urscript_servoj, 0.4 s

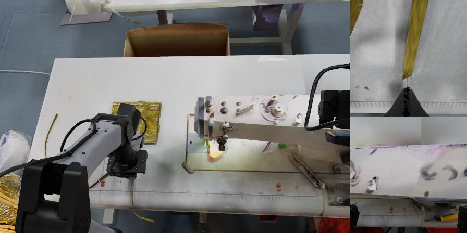R joints -14 77 99 -85 -6 -11, 272 -278 314, 45 -1 -89, -3 -100 -1, 94. L joints -7 94 50 -58 1 -8, 204 202 25, -21 0 -98, 1 -100 0, 1. Camera 0 -6 864, 42 10 -90, 5 -99 -9
servoj([-0.2388, 1.3518, 1.7299, -1.4856, -0.0961, -0.1934]) # right
rq_move(0) # right
servoj([-0.1167, 1.6402, 0.8732, -1.0086, 0.0246, -0.1369]) # left
rq_move(251) # left

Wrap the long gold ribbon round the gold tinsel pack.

servoj([-0.1069, 1.6167, 0.8697, -0.9927, 0.0078, -0.1194]) # left
rq_move(254) # left
